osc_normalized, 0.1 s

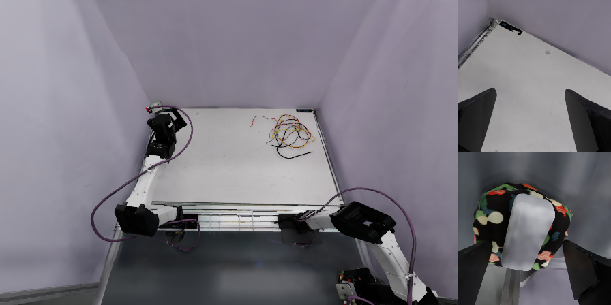R -258 -458 77, 0 26 -97, 99 10 3, 84. L 390 313 323, 93 29 -22, 34 -90 27, 84. Camera -192 13 966, 53 3 -85, 1 -100 -3

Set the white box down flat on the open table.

[0.001, -0.001, -0.007, 0.000, 0.004, -0.005, -0.60, 0.000, 0.000, 0.000, 0.000, 0.000, 0.000, -1.00]
